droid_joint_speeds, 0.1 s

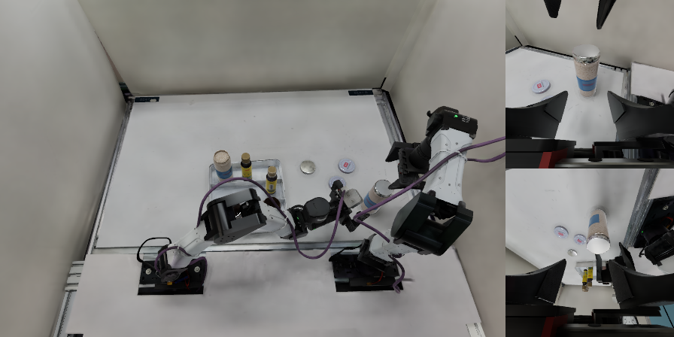R joints -27 82 83 -87 -2 71, 223 -377 203, 6 0 -100, -99 15 -6, 86. L joints -76 132 75 57 -7 -1, 172 -295 104, 36 -93 -1, -93 -36 2, 85. Camera -189 35 950, 51 1 -86, -2 -100 -2

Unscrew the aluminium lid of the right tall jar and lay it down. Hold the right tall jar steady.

[-0.01, -0.15, -0.19, 0.06, 0.01, 0.26, 0.00, 0.00, 0.00, 0.00, -0.01, 0.00, 0.01, 0.00]
